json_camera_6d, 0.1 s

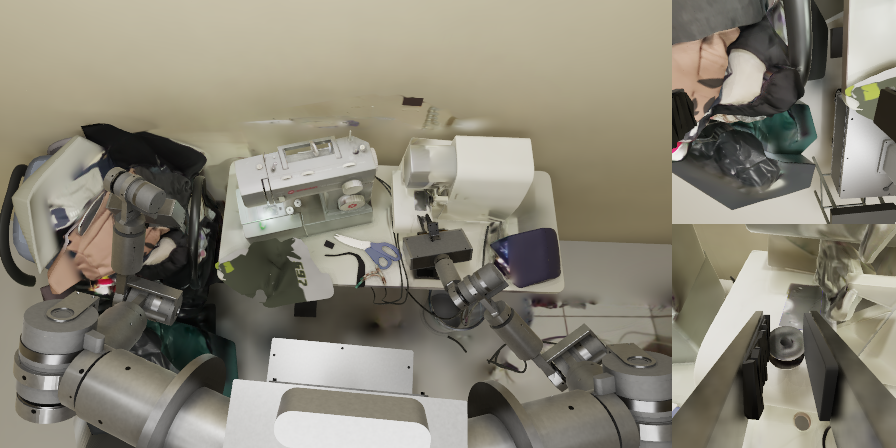R 249 -12 1378, -14 -63 76, 99 -15 6, 17. L -470 6 1326, 1 34 94, 99 12 -6, 96. Camera 1458, 1 -35 -94
{"right": {"position": [0.249, -0.012, 1.378], "rotation": [-0.078, -0.762, -0.643, 0.986, -0.152, 0.061], "gripper": 0.017}, "left": {"position": [-0.470, 0.006, 1.326], "rotation": [0.135, -0.934, 0.330, 0.991, 0.123, -0.058], "gripper": 0.096}}

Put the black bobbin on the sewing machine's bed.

{"right": {"position": [0.250, -0.009, 1.367], "rotation": [-0.079, -0.763, -0.642, 0.986, -0.153, 0.061], "gripper": 0.014}, "left": {"position": [-0.470, 0.006, 1.326], "rotation": [0.135, -0.934, 0.330, 0.991, 0.123, -0.058], "gripper": 0.096}}
